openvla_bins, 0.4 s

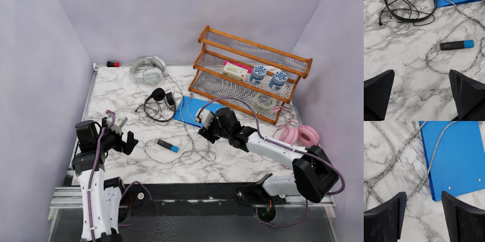R 117 37 970, -55 -15 82, 48 -86 17, 53. L -220 60 857, 48 -39 79, 85 44 -30, 87. Camera 956, 1 -49 -87

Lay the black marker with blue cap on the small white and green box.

94 138 123 119 114 128 155 128 128 128 128 128 128 249
